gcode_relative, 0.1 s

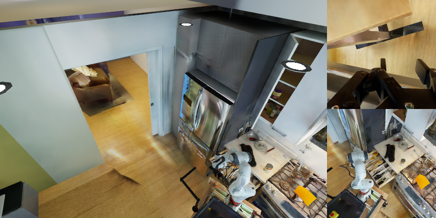R 204 274 -45, -28 -31 -91, 26 89 -38, 50. Camera -1034 161 2027, 58 49 -65, 65 -76 0

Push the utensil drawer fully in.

G91 G1 X5.1 Y-2.2 Z-6.7 A-0.3 B-0.4 C0.0 S50.0
